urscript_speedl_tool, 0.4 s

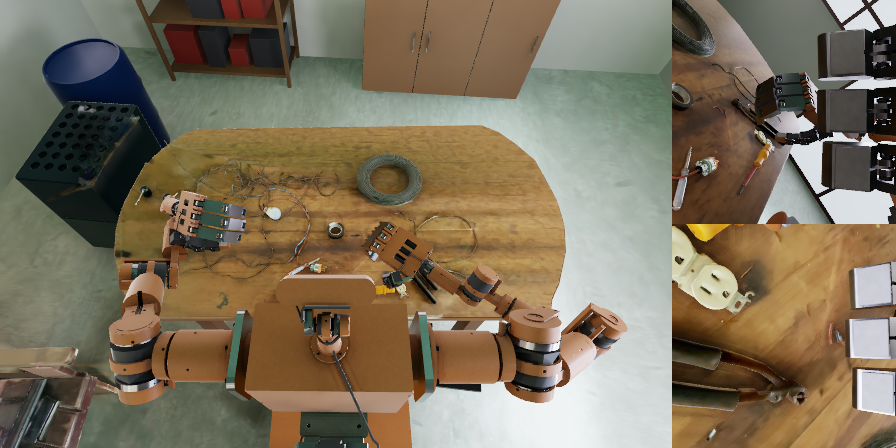R 132 1199 576, 6 100 0, 0 0 -100, 57, tips -135 -48 134, -159 -115 132, -135 -143 130, -112 -169 117. L -337 1008 587, 63 77 14, 73 -64 24, 35, tips -135 63 125, -133 105 123, -108 131 123, -81 152 113. Camera 1283, -2 85 53, 100 3 0

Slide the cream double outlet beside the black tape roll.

speedl(in_tool([0.026, 0.005, 0.004, 0.01, 0.00, -0.04]), a=5) # right
rq_move(129) # right
set_thumb([0.000, 0.000, 0.000]) # right
set_index([0.000, 0.000, 0.000]) # right
set_middle([0.000, 0.000, 0.000]) # right
set_ring([0.000, 0.000, 0.000]) # right
speedl(in_tool([0.000, 0.000, 0.000, 0.00, 0.00, 0.00]), a=5) # left
rq_move(184) # left
set_thumb([0.000, 0.000, 0.000]) # left
set_index([0.000, 0.000, 0.000]) # left
set_middle([0.000, 0.000, 0.000]) # left
set_ring([0.000, 0.000, 0.000]) # left
